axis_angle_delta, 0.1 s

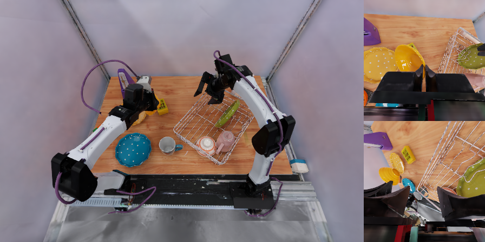R 395 -74 224, 37 43 -83, -17 -84 -51, 82. L 374 159 215, 81 -30 -50, -20 -95 24, 5. Camera -113 11 855, 51 3 -86, 2 -100 -2

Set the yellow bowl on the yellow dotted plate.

right position: -0.8 -3.1 1.2; rotation: -0.85 -0.50 -0.18 14.0; gripper: 8.2
left position: 0.9 5.5 -4.6; rotation: 0.87 0.46 0.17 18.6; gripper: 0.0
